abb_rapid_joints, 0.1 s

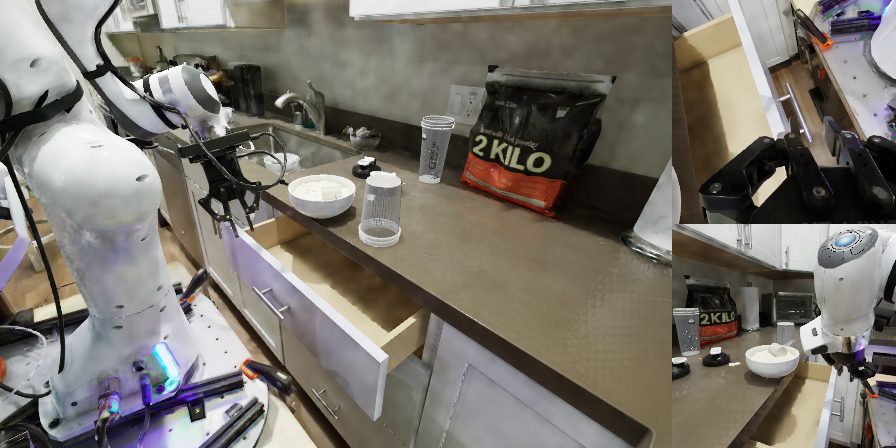R joints 7 -18 40 -161 -15 116 -13, 224 91 33, -7 -63 -77, -93 32 -19, 29. Camera -10 -486 380, 56 66 -49, 76 -64 1
MoveAbsJ [7.3,-18.2,39.5,-161.2,-15.0,116.2,-13.3], vmax, fine, tool0;
g_MoveTo 29.3;

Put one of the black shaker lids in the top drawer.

MoveAbsJ [3.2,-20.5,32.8,-151.1,-10.6,104.4,-16.8], vmax, fine, tool0;
g_MoveTo 28.6;
